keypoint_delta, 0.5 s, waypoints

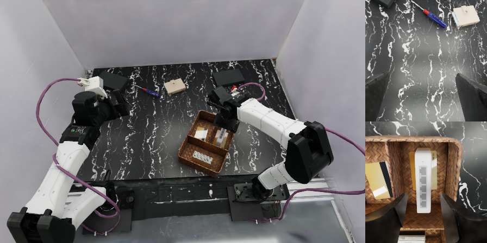R 178 752 424, 19 90 39, 92 -2 -40, 46. L -268 636 455, 7 44 90, 96 -26 5, 91. Camera 868, -1 86 52, 100 1 0

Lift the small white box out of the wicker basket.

R501557501504500498495500501 L500500500
